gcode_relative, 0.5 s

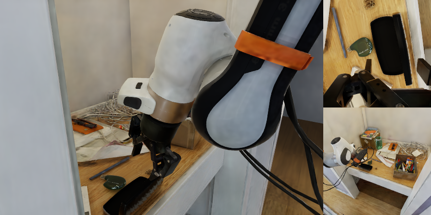R 509 106 122, 40 -5 -92, -90 15 -40, 70. Camera 202 413 413, 60 -72 -33, -77 -64 0

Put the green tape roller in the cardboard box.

G91 G1 X41.7 Y1.9 Z-9.6 A2.3 B8.1 C-17.1 S70.3
